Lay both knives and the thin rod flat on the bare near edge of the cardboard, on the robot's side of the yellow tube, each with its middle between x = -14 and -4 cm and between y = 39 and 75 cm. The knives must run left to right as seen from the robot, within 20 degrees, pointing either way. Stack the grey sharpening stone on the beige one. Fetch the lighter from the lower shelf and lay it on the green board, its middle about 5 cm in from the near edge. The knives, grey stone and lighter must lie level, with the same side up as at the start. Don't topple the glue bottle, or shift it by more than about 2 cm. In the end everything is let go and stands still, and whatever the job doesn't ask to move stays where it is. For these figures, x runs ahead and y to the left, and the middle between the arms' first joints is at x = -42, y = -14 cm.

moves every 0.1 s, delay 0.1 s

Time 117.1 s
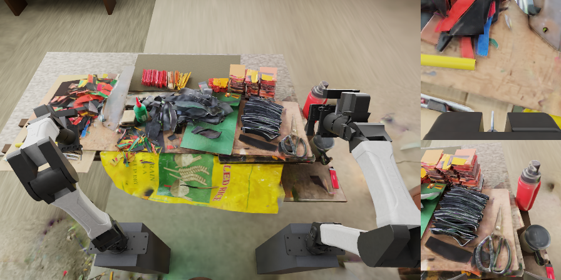C558 R594668365501568573600501498074 L369713362493594533598500520002

L502524495498504500498
L502524494498503499498
L502523494497502499498
L503524492496502499498
L503526492496502498498
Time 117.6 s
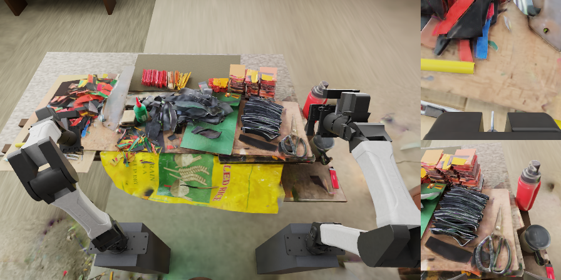C558 R594668365501568573600501498074 L368716363492593536598501519002

L504529491495502498498
L504527490495502498498
L504526490495502498498
L504525489494502497498
L505524489494502497498
